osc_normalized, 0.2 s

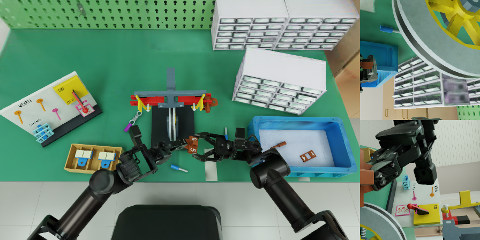R 421 -67 168, 10 99 -3, 99 -10 -13, 70. L 424 -24 181, 52 -80 -31, 8 -31 95, 5. Camera 138 -19 990, 43 1 -90, 2 -100 0

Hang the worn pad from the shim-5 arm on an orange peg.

[0.001, -0.001, -0.001, -0.002, 0.001, 0.004, 0.44, 0.001, -0.001, 0.002, -0.001, 0.001, -0.010, 0.42]
